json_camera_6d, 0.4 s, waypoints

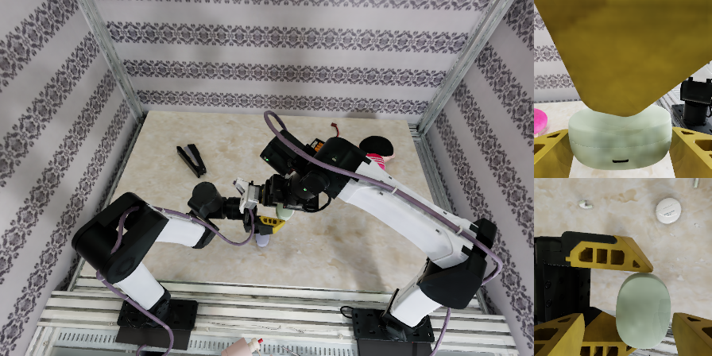R 40 55 663, -23 30 93, 97 14 20, 56. L 36 80 699, 99 2 -12, -8 82 -56, 58. Camera 837, 1 -57 -82
{"right": {"position": [0.040, 0.055, 0.663], "rotation": [0.071, -0.945, 0.321, 0.971, 0.140, 0.195], "gripper": 0.056}, "left": {"position": [0.036, 0.080, 0.699], "rotation": [-0.083, -0.565, -0.821, -0.084, 0.825, -0.559], "gripper": 0.058}}

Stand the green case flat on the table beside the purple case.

{"right": {"position": [0.049, 0.055, 0.665], "rotation": [0.140, -0.943, 0.301, 0.980, 0.176, 0.097], "gripper": 0.056}, "left": {"position": [0.036, 0.080, 0.699], "rotation": [-0.083, -0.567, -0.820, -0.083, 0.823, -0.561], "gripper": 0.051}}
